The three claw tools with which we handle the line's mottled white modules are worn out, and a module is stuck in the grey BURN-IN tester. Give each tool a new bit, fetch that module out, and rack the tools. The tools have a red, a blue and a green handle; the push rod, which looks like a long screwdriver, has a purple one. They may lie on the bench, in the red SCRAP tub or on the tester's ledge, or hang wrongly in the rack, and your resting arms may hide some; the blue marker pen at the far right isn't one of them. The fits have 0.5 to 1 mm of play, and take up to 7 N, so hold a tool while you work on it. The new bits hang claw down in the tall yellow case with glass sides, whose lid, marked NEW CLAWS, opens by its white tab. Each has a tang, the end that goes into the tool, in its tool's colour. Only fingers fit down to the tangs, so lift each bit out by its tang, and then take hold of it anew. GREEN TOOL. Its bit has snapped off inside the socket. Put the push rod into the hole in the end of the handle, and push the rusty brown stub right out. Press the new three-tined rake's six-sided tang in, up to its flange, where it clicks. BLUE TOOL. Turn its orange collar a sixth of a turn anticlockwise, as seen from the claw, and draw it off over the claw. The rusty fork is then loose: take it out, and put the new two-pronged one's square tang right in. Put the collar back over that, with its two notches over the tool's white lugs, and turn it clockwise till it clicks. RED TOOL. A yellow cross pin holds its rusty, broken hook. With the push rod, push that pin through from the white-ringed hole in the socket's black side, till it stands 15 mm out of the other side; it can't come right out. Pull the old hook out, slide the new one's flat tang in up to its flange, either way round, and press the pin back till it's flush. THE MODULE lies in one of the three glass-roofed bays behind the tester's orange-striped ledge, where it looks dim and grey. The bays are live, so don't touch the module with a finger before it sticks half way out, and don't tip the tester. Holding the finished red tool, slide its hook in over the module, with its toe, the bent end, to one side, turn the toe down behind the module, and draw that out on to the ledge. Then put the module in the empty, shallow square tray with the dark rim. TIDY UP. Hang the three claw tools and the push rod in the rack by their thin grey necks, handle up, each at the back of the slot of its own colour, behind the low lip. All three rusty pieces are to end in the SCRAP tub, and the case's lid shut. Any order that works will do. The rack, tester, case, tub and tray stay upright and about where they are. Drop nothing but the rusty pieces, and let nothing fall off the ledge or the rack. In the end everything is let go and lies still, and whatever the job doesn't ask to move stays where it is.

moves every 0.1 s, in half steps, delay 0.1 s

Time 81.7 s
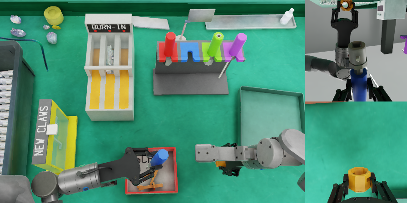C568 R552699282480598508504492600036e619620219 L506662279597502524476504597026e390603250

R495544489490508500490
R498540496
R499524494
R498512493
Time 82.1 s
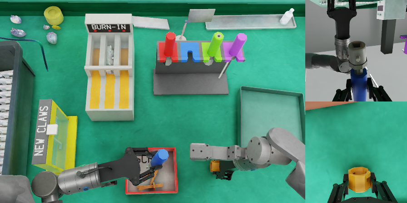C568 R551707281479598503509499600036e617623222 L506662279597502524476504597026e390603250

R498504496497500500517
R498504496497500500517
R498504496500500500515
R497502498
